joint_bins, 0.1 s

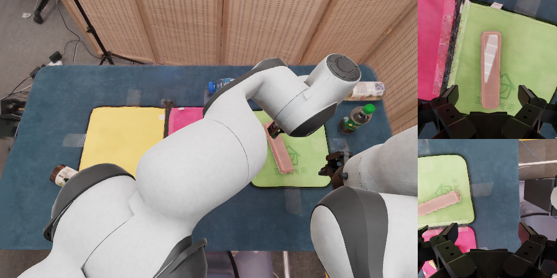R joints -1 -41 -1 -153 0 113 45, 332 -256 303, 1 1 -100, -100 3 -1, 85. L joints -33 42 -11 -79 11 119 -111, 548 -232 135, 1 3 -100, 33 -94 -2, 85. Camera 233 -11 840, 36 3 -93, 8 -100 0

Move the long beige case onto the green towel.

128 128 128 128 128 128 128 255 128 128 129 127 127 128 129 254
